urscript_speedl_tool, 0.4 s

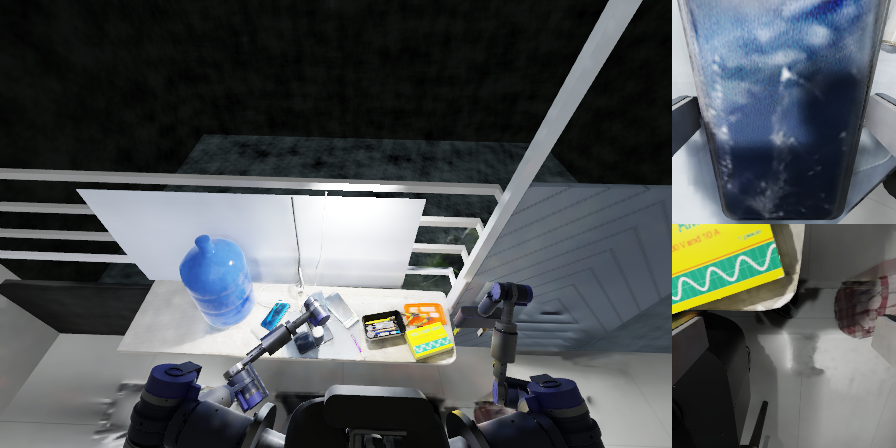R 553 1138 515, 0 100 -1, 100 0 -2, 90. L -87 1334 577, 0 100 -1, 48 0 -88, 90. Camera 1354, 1 71 70, 100 -1 0

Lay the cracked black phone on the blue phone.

speedl(in_tool([0.000, 0.000, 0.000, 0.00, 0.00, 0.00]), a=5) # right
rq_move(1) # right
speedl(in_tool([-0.002, 0.000, 0.002, 0.01, 0.00, 0.00]), a=5) # left
rq_move(19) # left
